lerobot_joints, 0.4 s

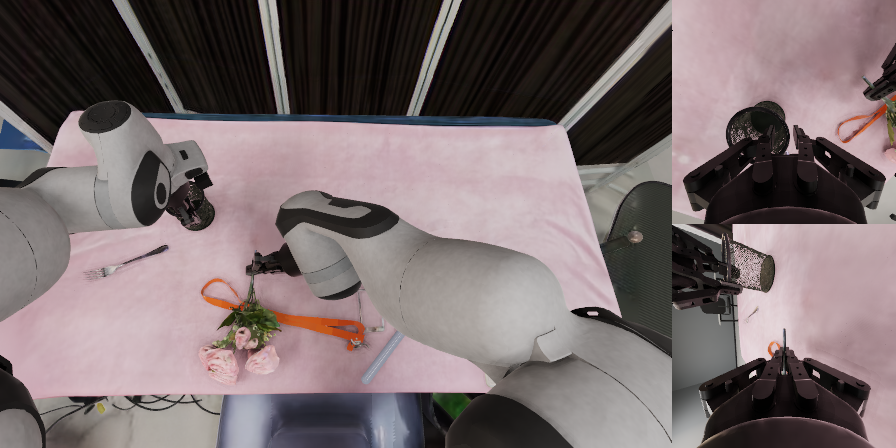R joints 6 43 28 -112 75 146 -98, 486 187 45, -10 81 -58, 12 -57 -81, 3. L joints 7 26 2 -116 -1 142 21, 593 335 89, -1 -1 -100, -83 -55 1, 30. Camera 290 2 829, 38 1 -93, 7 -100 1
{"right_j1.pos": 6.0, "right_j2.pos": 43.0, "right_j3.pos": 27.6, "right_j4.pos": -111.7, "right_j5.pos": 75.2, "right_j6.pos": 146.0, "right_j7.pos": -97.9, "right_grip.pos": 3, "left_j1.pos": 6.8, "left_j2.pos": 25.9, "left_j3.pos": 1.6, "left_j4.pos": -116.2, "left_j5.pos": -1.3, "left_j6.pos": 141.7, "left_j7.pos": 20.8, "left_grip.pos": 35}

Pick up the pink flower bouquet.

{"right_j1.pos": 4.7, "right_j2.pos": 33.2, "right_j3.pos": 30.5, "right_j4.pos": -116.8, "right_j5.pos": 86.0, "right_j6.pos": 150.1, "right_j7.pos": -93.1, "right_grip.pos": 0, "left_j1.pos": 7.0, "left_j2.pos": 17.0, "left_j3.pos": 1.2, "left_j4.pos": -114.4, "left_j5.pos": -5.0, "left_j6.pos": 129.9, "left_j7.pos": 19.5, "left_grip.pos": 42}
